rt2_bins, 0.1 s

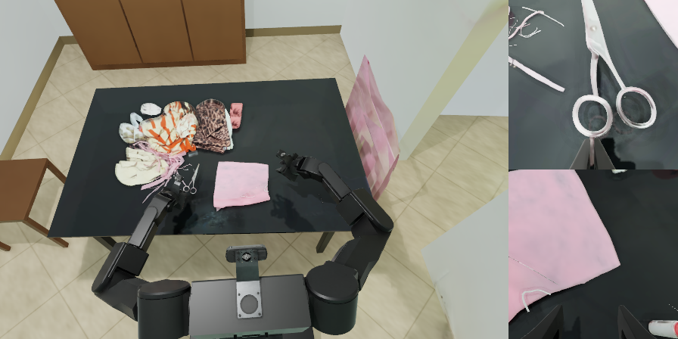R 579 -162 145, 50 55 -67, 83 -53 18, 37. L 528 265 63, 65 -27 -71, -47 -88 -9, 3. Camera -121 -8 1211, 55 -3 -84, -7 -100 0

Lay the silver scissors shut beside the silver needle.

0 125 134 130 129 125 138 159 129 118 131 131 125 114 255
